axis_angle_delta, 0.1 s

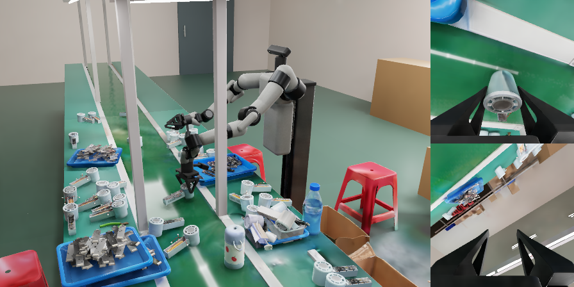R 519 -273 219, 99 13 -9, -5 83 56, 54. L 541 194 49, 0 3 -100, -30 95 3, 56. Camera 952 1704 839, -32 -88 -34, -94 34 0

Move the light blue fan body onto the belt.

right position: 0.0 0.0 0.0; gripper: 5.5
left position: 0.1 -0.7 -0.6; rotation: -0.90 -0.18 -0.38 1.2; gripper: 1.6
